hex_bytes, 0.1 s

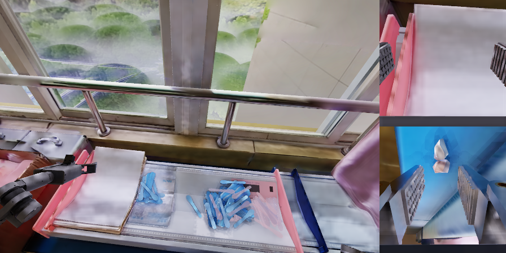R 687 896 109, 67 74 11, -17 1 99, 31. L -420 647 439, 2 69 72, 100 1 -4, 81. Base. Camera 808, 2 69 72, 100 -3 0

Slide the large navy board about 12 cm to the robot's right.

74F7F671B80080080099B800800800800800800000800800800
